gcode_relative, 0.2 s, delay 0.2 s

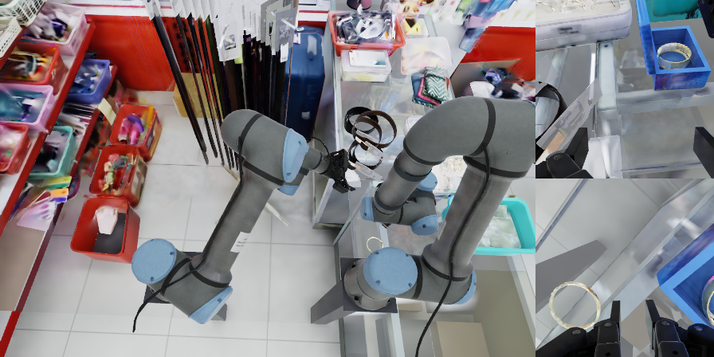R 260 -447 68, -9 5 -99, 68 -73 -10, 23. L 423 -321 111, -3 -81 -58, -99 9 -6, 87. Camera -192 6 1241, 47 1 -88, 4 -100 0

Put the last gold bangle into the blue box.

T1 G91 G1 X-8.4 Y4.5 Z1.1 A1.1 B0.2 C5.4 S23.1
T2 G91 G1 X0.0 Y0.0 Z0.0 A0.0 B0.0 C0.0 S87.5
